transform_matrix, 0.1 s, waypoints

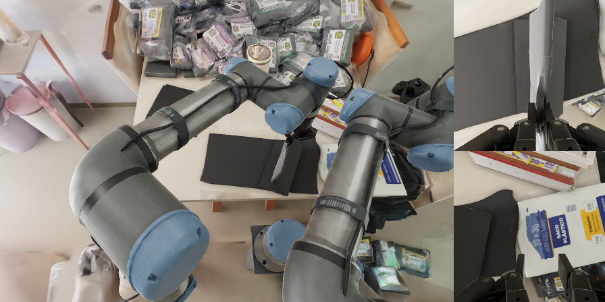R 280 -503 312, 25 1 -97, -21 -98 -6, 35. L 317 -267 238, 0 0 -100, -40 -91 0, 9. Camera -95 -39 964, 46 -2 -89, -3 -100 1
right matrix: 0.945 -0.207 0.252 0.280 -0.215 -0.977 0.006 -0.503 0.245 -0.060 -0.968 0.312; gripper: 0.035
left matrix: 0.914 -0.405 0.004 0.317 -0.405 -0.914 0.001 -0.267 0.003 -0.003 -1.000 0.238; gripper: 0.009

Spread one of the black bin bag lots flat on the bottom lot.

right matrix: 0.945 -0.195 0.261 0.281 -0.202 -0.979 0.001 -0.476 0.256 -0.054 -0.965 0.281
left matrix: 0.915 -0.403 0.008 0.328 -0.403 -0.915 0.001 -0.245 0.007 -0.004 -1.000 0.299; gripper: 0.000
